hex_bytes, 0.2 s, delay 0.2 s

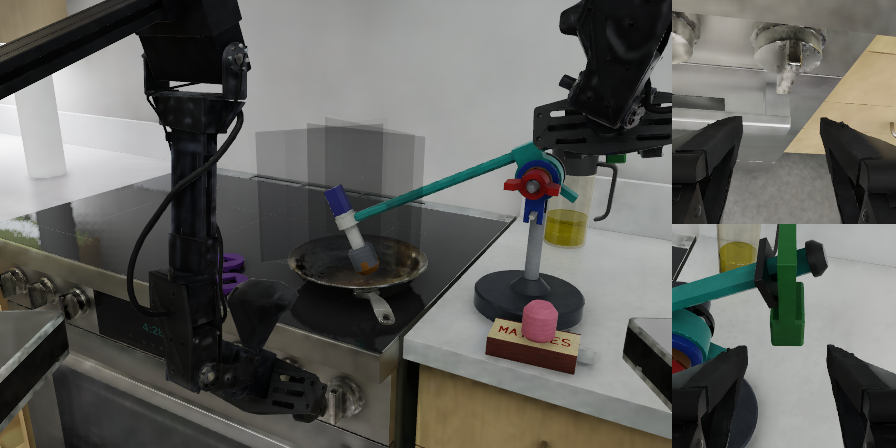R 317 139 670, 45 34 83, 89 -14 -43, 45. L -39 466 642, 49 61 62, 84 -17 -51, 44. Camera 397, 0 33 94, 100 0 0

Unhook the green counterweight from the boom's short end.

7FA80088F8008008006EF8008008008008008006F0
